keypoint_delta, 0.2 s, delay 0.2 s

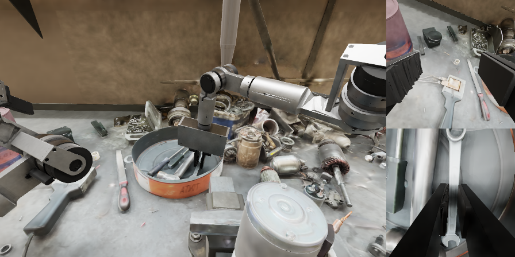R 23 407 490, -6 98 20, 95 11 -29, 11. L -420 177 382, -2 62 78, 95 -24 22, 72. Base. Camera 441, 0 49 87, 100 -1 0

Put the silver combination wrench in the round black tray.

R501510500489499503511501496 L500500500 B500500500
